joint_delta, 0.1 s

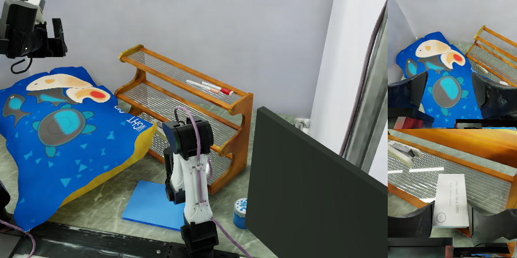R joints 31 104 14 74 32 8, 339 -198 49, 97 -3 -23, -3 -100 2, 59. L joints -41 76 110 -59 -44 -21, 296 199 456, 95 10 -30, 13 -99 5, 87. Camera -710 -437 1030, 77 17 -61, 21 -98 0

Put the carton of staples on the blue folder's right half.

R539401477416574508488 L500500500500500500501
